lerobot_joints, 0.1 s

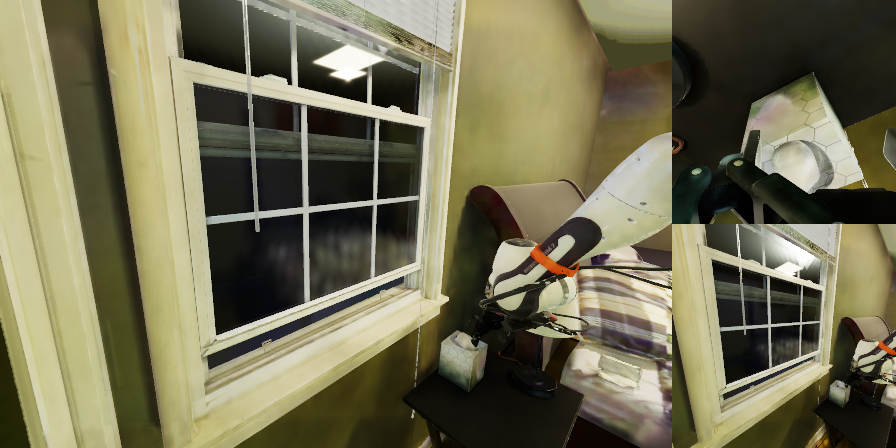R joints -46 13 14 -137 -11 162 8, 476 -286 200, 16 -12 -98, 51 86 -2, 83. Camera 228 538 711, 74 -64 -20, -65 -76 1
{"j1.pos": -45.7, "j2.pos": 13.0, "j3.pos": 14.0, "j4.pos": -136.7, "j5.pos": -11.3, "j6.pos": 161.7, "j7.pos": 8.0, "grip.pos": 100}

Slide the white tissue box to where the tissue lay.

{"j1.pos": -39.8, "j2.pos": 19.8, "j3.pos": 8.8, "j4.pos": -128.2, "j5.pos": -17.0, "j6.pos": 161.8, "j7.pos": 19.6, "grip.pos": 100}
